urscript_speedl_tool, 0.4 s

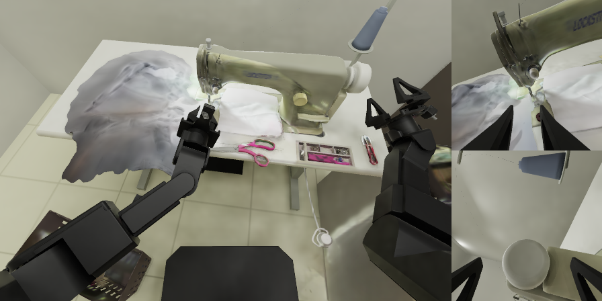R 452 414 429, -26 -22 94, 1 97 23, 99. L -59 441 378, 13 13 98, 93 34 -17, 31. Base. Camera 580, 0 87 50, 100 0 0

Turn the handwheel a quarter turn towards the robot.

speedl(in_tool([-0.001, -0.044, -0.023, -0.07, 0.03, -0.02]), a=5) # right
rq_move(0) # right
speedl(in_tool([0.000, 0.000, 0.000, 0.00, 0.00, 0.00]), a=5) # left
rq_move(171) # left
set_base([0.000, 0.000, 0.000])
